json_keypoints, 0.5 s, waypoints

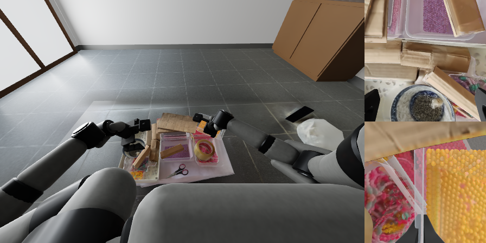R 526 -75 285, 30 16 -94, 87 -46 20, 2. L 419 255 367, 26 -40 -88, -96 -17 -21, 89. Base. Camera 64 59 853, 69 1 -72, 1 -100 -1
{"right": {"points": [489.9, -93.6, 397.7, 516.7, -69.7, 282.7, 536.0, -79.8, 287.2]}, "left": {"points": [387.4, 303.1, 472.8, 366.4, 246.1, 355.7, 471.7, 264.8, 378.9]}, "base": [0.0, 0.0, 0.000]}

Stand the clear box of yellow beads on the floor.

{"right": {"points": [484.4, -175.5, 435.0, 514.5, -150.5, 321.1, 531.6, -160.0, 325.3]}, "left": {"points": [387.3, 303.0, 472.8, 366.3, 246.1, 355.7, 471.6, 264.7, 378.9]}, "base": [0.0, 0.0, 0.001]}
